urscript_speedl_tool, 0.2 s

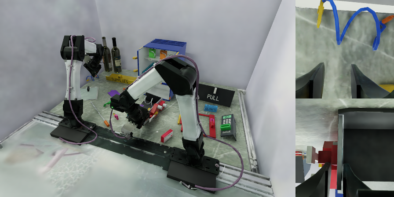R -10 571 649, 28 86 43, -84 -1 55, 10. L -412 547 1101, -57 74 36, 32 -21 92, 27. Camera 627, 0 58 82, 100 0 0

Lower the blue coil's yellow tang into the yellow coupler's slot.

speedl(in_tool([0.000, 0.000, 0.000, 0.00, 0.00, 0.00]), a=5) # right
rq_move(255) # right
speedl(in_tool([-0.001, -0.002, -0.001, -0.03, -0.01, -0.01]), a=5) # left
rq_move(178) # left
